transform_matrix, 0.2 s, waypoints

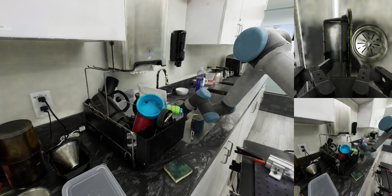R 757 -116 116, 65 0 -76, -76 0 -65, 50. Camera 282 675 588, 64 -68 -34, -73 -69 0
matrix: 0.001 -0.764 0.645 0.757 -1.000 -0.005 -0.004 -0.116 0.006 -0.645 -0.764 0.116; gripper: 0.050

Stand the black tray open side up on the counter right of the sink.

matrix: 0.001 -0.761 0.649 0.761 -1.000 -0.002 -0.001 -0.115 0.002 -0.649 -0.761 0.117
